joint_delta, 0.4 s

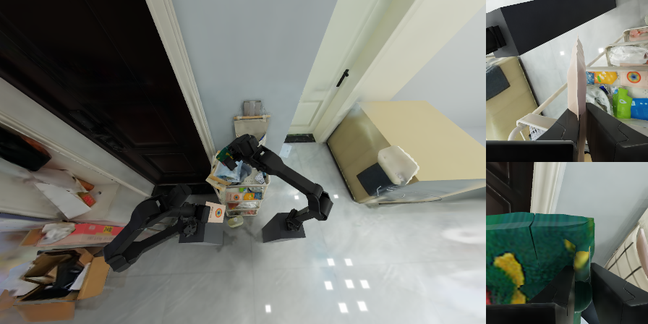R joints 51 87 92 -37 15 -7, 316 24 547, 71 46 -53, 65 -72 24, 7. L joints -52 35 61 -82 18 137, 36 158 453, 8 -61 -79, 29 77 -56, 2. Camera -107 -1 1094, 53 -2 -85, -4 -100 0

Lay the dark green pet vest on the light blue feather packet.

R491517510503501513493 L500500500500500500498
